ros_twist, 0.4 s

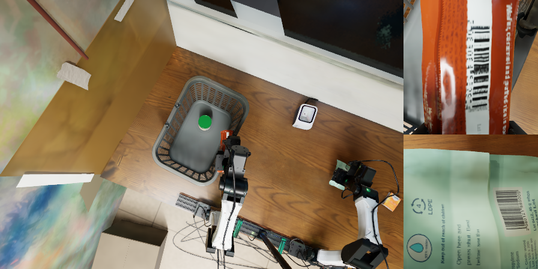R 417 -252 89, 31 -2 -95, -3 -100 1, 64. L 281 331 357, 45 26 -86, 33 -94 -11, 38. Camera 180 396 1390, 13 5 -99, 37 -93 0

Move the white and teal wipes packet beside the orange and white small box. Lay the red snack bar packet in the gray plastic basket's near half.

right_twist: {linear: {x: -0.004, y: -0.073, z: 0.005}, angular: {x: 0.01, y: 0.02, z: -0.05}}
right_gripper: {position: 0.054}
left_twist: {linear: {x: 0.000, y: 0.134, z: -0.014}, angular: {x: -0.02, y: 0.04, z: 0.20}}
left_gripper: {position: 0.036}
